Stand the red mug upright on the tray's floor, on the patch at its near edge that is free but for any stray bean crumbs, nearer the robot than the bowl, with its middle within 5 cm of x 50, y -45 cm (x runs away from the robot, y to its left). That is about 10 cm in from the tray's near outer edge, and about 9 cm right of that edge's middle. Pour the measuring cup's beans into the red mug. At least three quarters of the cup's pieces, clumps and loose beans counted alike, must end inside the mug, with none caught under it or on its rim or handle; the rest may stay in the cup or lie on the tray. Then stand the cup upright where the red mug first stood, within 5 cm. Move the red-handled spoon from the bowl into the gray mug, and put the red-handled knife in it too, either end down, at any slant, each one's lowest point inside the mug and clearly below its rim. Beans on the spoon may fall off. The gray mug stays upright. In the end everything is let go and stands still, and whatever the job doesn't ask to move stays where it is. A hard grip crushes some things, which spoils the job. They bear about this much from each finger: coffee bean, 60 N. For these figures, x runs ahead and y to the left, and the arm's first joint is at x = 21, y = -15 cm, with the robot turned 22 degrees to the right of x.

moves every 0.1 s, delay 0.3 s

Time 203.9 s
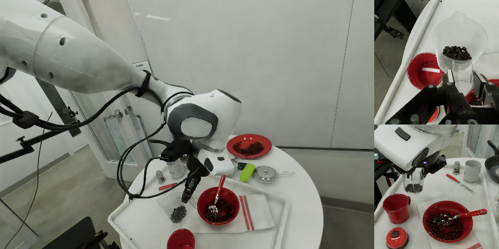C523 R474596334451587501531517594026e412471304

R484481432492543477490
R483487440488538476490
R481494449485533476490
R479504467482524478490
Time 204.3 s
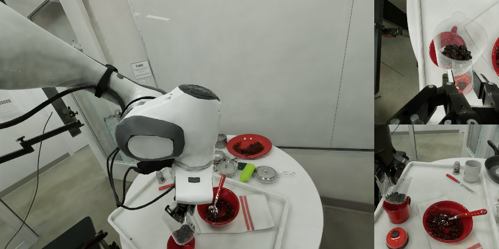C523 R475592314474596508572514568026e397460293

R478511483480516480490
R480514496483509485490
R482513502487504489490
R486508502493502494490
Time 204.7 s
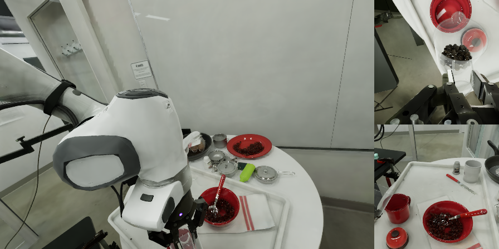C523 R475591299497600493592506540026e385455287

R489504499498500496490
R491502497
R492502496
R491502496
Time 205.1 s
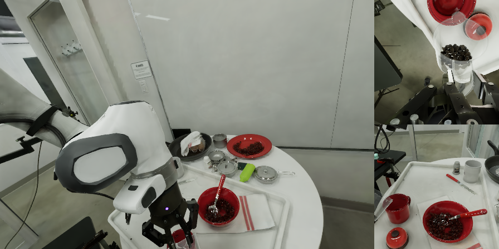C523 R472594300506597478594502534026e384454287

R490502497
R490501498
R492499499
R495497500
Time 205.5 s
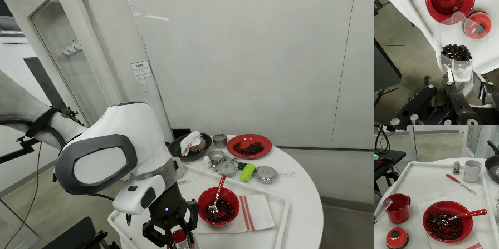C523 R473595299507597478594501534026e384454287

R498496500
R499496500
R500498500
hold
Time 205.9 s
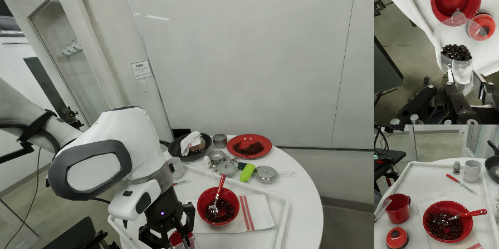C523 R470595299508598479594500535026e383454287

hold
hold
hold
hold
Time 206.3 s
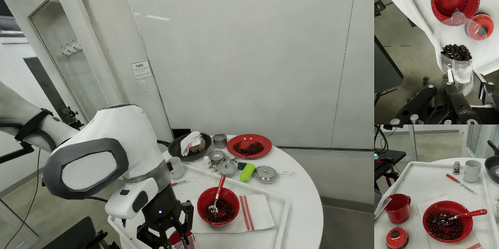C523 R470594299508598480594499535026e381454286

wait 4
R500501502496500500490
R500501504493500500490
R498500510486500498490
R497500516481500496490
R496499523474500493490
R495500529469500491490
R496501531467501489490
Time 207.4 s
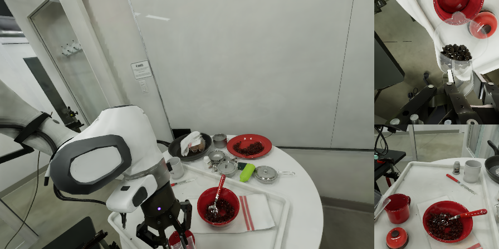C523 R469595300510596472593501536026e382454288

R497503532467501488490
R499505529470501489490
R500507527472501490490
R501507523475501491490
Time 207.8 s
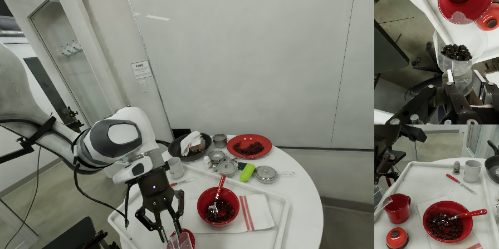C523 R465594307518582445593503536026e386456295

R502507521476501491490
R501507520477501492490
R500507520478501492490
R500506519480501493490
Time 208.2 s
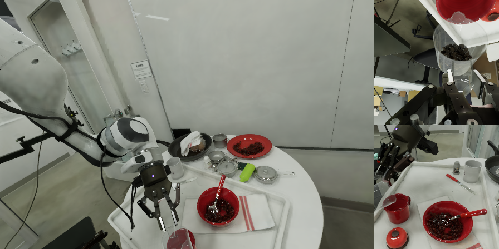C523 R463595314525562426594503535026e394462308

R500506517482501494490
R501504514486501495490e505528538
R502503511489501497490e501523532
R502500507492501498490
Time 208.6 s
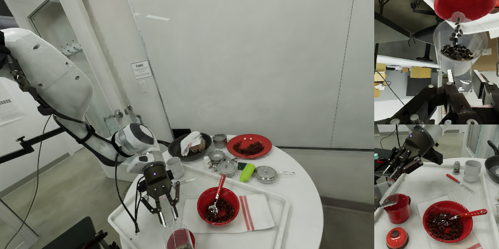C523 R462597319529544415594503534026e400470319

R500498504495502499490
R499497502497502500490
R498497500498503500490
R497496500498503500490
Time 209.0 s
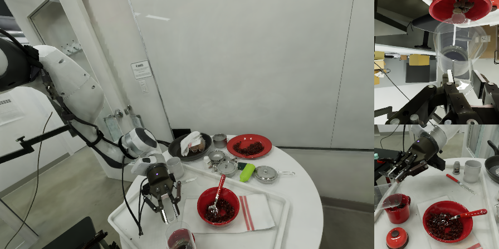C523 R463598322532535412594502535026e401476327

R497498501
R497499502
hold
hold
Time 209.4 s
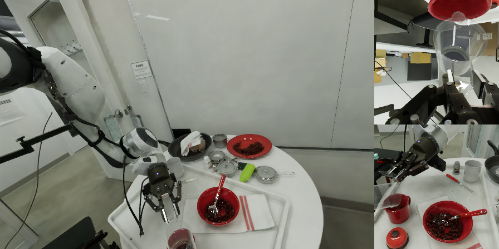C523 R463598322531533411594502533026e401476328

hold
hold
hold
hold
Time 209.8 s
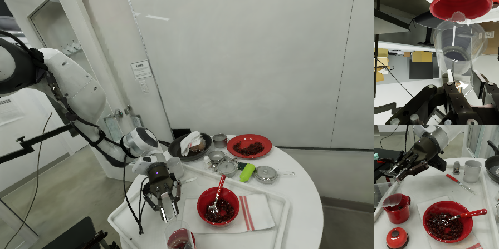C523 R462598322530532410595502532026e401477329

hold
hold
R501496497504500502490
R502492494508500503490
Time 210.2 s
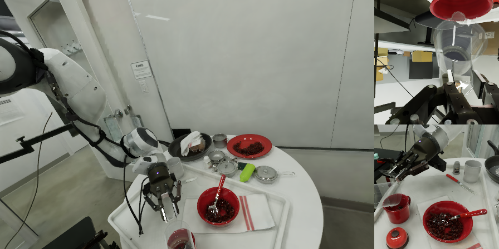C523 R462598322530532410595503533026e401477329

R505482488518500507490
R507473482529499510490
R510465479540499514490
R510459478547499516490
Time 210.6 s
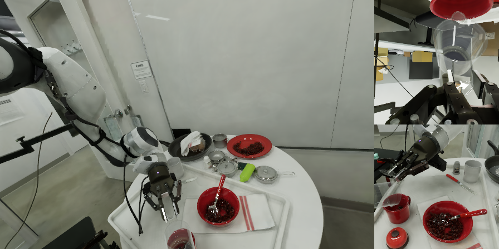C523 R463597322529534411595504532026e400475327

R509459484551499516490
R508463491552498515490
R505475505551500512490
R505485516549503509490
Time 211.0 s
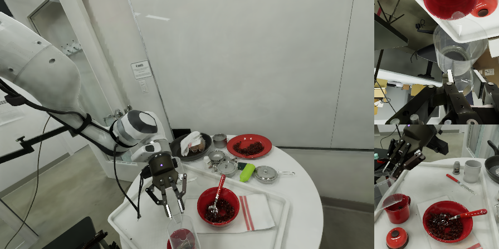C523 R469590318520566428595507532026e394463309

R504501534547510503490
R504513548544516500490
R503523559542522497490
R502528562538524496490
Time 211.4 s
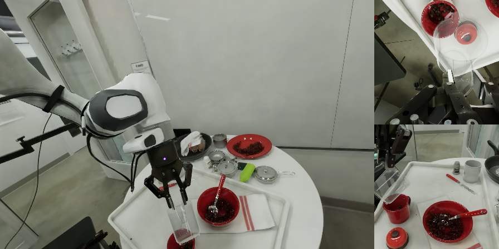C523 R473581319506595471595504531026e382454292

R502525544526520496490
R503523538521518497490
R503519529516516497490
R505517532518517497490
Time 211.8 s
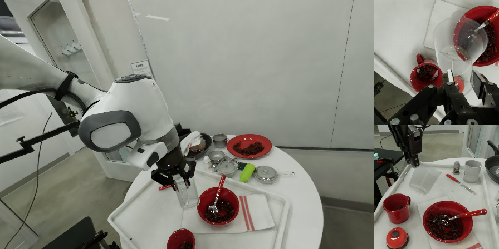C523 R474586338504599515599494510026e383455291

R505517528517516497490
R507518530518517497490
R509519528516516497490
R511521530517517498490
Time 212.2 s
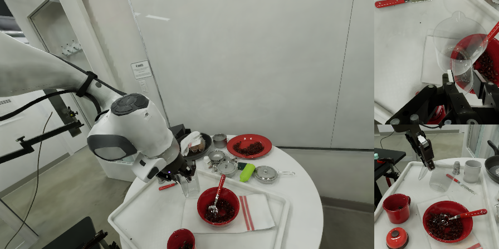C523 R474591350509593535599493493026e387456296

R512521526515517498490
R514529530516518498490
R512525520510514499490
R512533527513514500490
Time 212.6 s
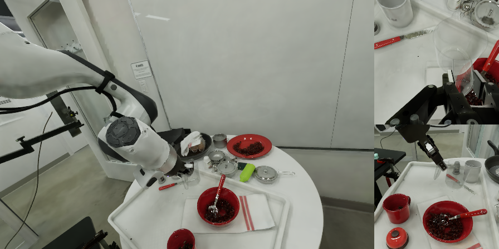C523 R474595362517583552597495477026e391459302

R512543526510511501490
R512554526508510501490
R509560516503506501490
R507561509500504502490
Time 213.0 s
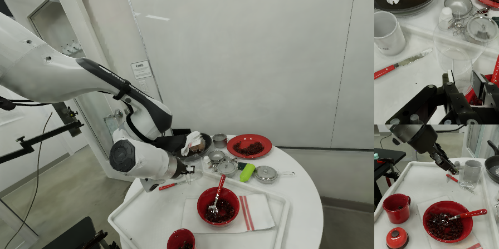C523 R476601372527574562593497463026e399464308

R505553500498502502490
R504543495497502502490
R502532493497502502490
R500524492498502502490
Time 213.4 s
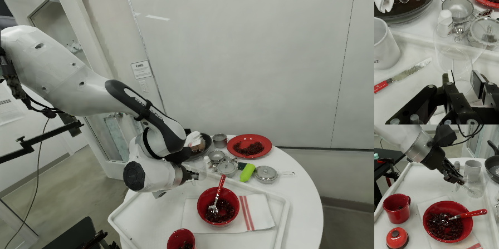C523 R478614379531569566591500458026e408472315

R499517492498502502490
R498513492498502502490
R497511491498502502490
R496511491498502502490
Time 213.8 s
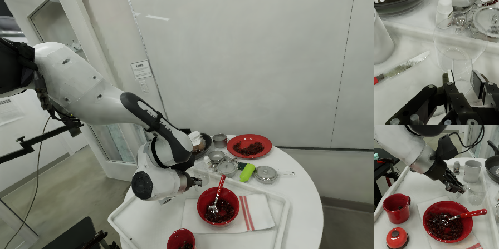C523 R479622380531569566591499458026e412478319

R496511491497502502490
R496511490497502503490
R496509491497502503523
R496507490498502503523
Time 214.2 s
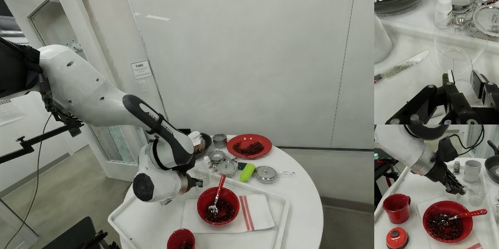C523 R480624380531569566591499458026e413479320

R495506490498502503523
R495507489497502503516
R495507489497502503508
R494507489497502503500
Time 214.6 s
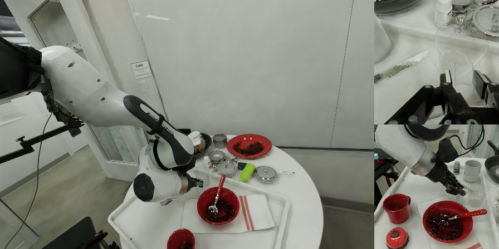C523 R480624381532569566591499458036e413480320

R494507489497502503500
R494507490498502503500
R494506492498502503500
R495503494498502503500
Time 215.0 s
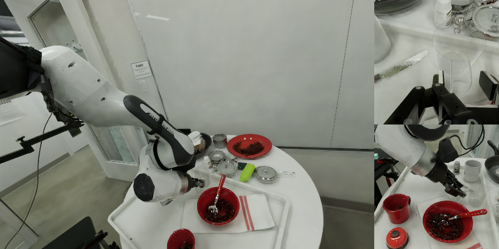C523 R480624380532569565591498458049e413480320

R497501497
hold
R500498500
R501497500
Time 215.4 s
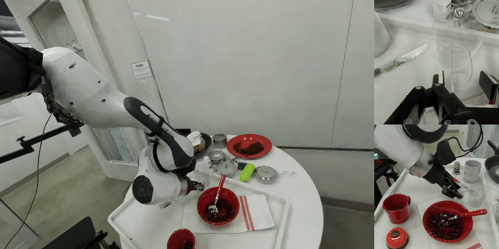C523 R479626378531570564590500456049e413480320

R501497500
R501497500
R501497501
R501497501
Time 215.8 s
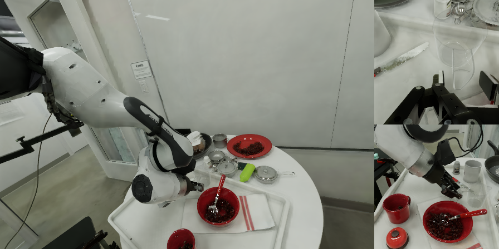C523 R478626378531571563590500456049e413480320

R501498500
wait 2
R498496497
R497490494
R494478488499498499500
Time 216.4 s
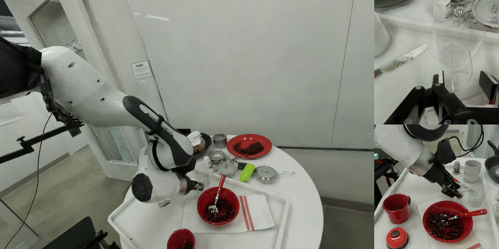C523 R479626378531571563590500456049e413479320

R492467482499496498500
R493462481494489495500
R496460481490482491500
R503469488483471486500
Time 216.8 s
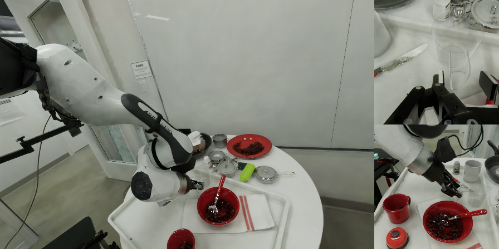C523 R479623377531572563590499457049e411478319

R508479494478463483500
R513490500474457480494
R516498505472454479494
R519502508473451480494
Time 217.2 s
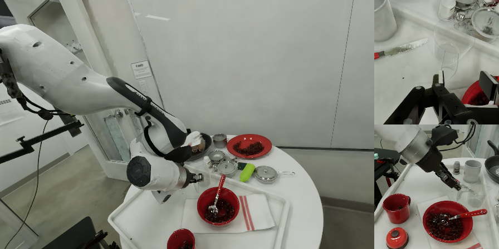C523 R480613372525577559596486478049e406471315

R521505508473449482500
R522508506475447485500
R523511504476446488500
R522513504477444492500
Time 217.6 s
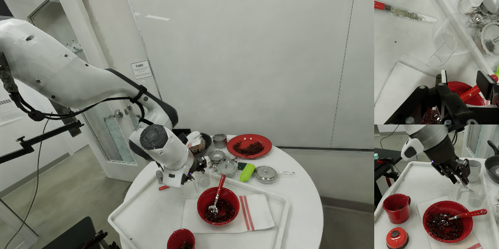C523 R485608372517587546589466531042e404470316

R522514503477443495500
R522513502478441498500
R522513502478439500500
R523513502480438504500
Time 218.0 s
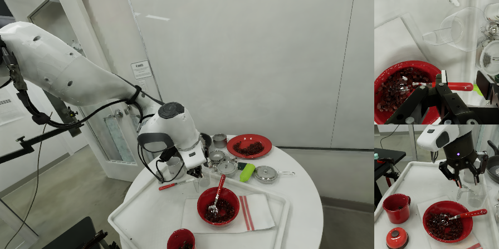C523 R492606374512595529553469579042e404472320

R523513502481437507500
R525513501483437510500
R526514500484437513500
R524514501485441514500
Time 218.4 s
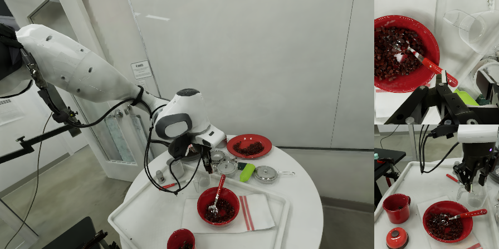C523 R499605376503599512497488599042e408477323

R523514501486446514500
R518515501489458512500
R513515501492468511500
R506514499495480509500
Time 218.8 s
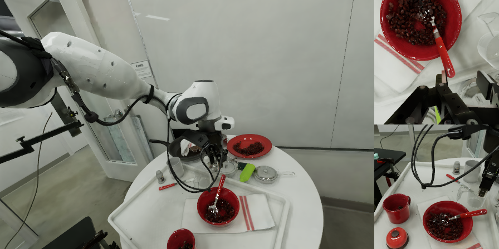C523 R506604376494600494442501581042e415486326

R502513497497488508500e511524507
R499511495498493507500e507518505
R497510494498495507500
R494510495498496507500
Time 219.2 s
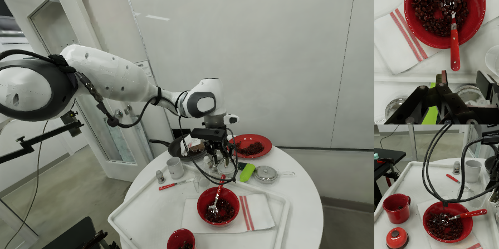C523 R510605378493599485421504561042e420495329

R493510496498497507500
R494509497499497505500
R496507498499498504500
R498504499
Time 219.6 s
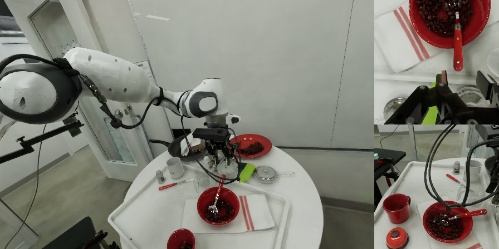C523 R511605377492598483419503558042e421497329

hold
hold
R500498500
R499498499
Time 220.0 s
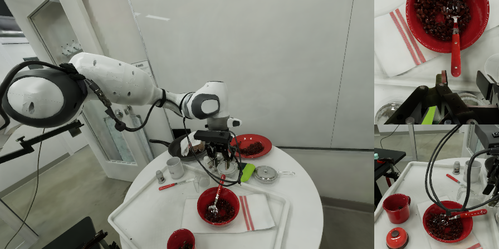C523 R510608377488598482417500556042e422500330

hold
hold
hold
hold
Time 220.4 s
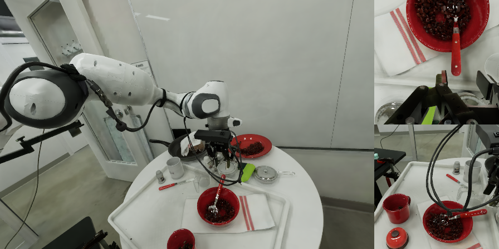C523 R510608377488598482417500556042e422500330

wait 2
R498504499500501500500
R497508498500502500500
R496520496500503499500
R496530495501504499500
R498539494501504498500
R499545495501504498500
R500542496501503498500
R501536498501503497500
